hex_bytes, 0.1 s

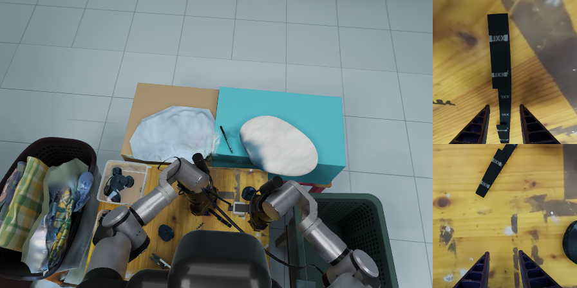R 122 1230 275, -34 94 2, 5 0 100, 30. L -18 1272 309, 21 97 -16, 59 0 80, 32. Camera 1286, 0 91 42, 100 0 0

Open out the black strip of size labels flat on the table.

8057FE800800800800B658087F88018017F5800B13
